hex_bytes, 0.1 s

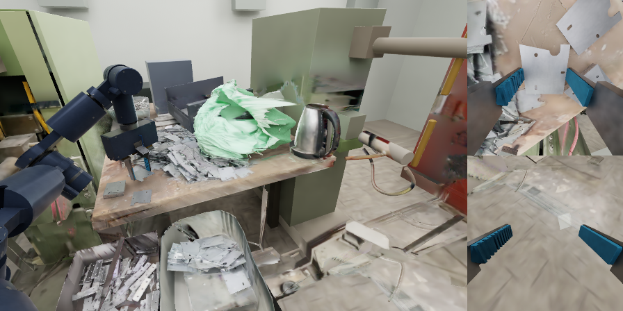R 669 916 171, 43 68 60, 82 -2 -57, 92. L -319 400 633, 0 100 0, -51 0 -86, 57. Base. Head 34 28. Camera 443, -1 48 88, 100 1 0

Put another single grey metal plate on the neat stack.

8008008008008008000347E383A8097FF7FF8B5740800800800800800
